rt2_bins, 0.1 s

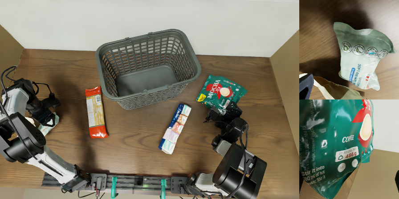R 354 -439 91, 85 -34 -41, 39 -14 91, 105. L 280 489 70, -18 14 -97, -59 -81 -1, 96. Camera 70 -45 893, 38 1 -93, 4 -100 0

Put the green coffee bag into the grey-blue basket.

0 133 126 125 128 125 128 2 127 129 123 128 128 128 24
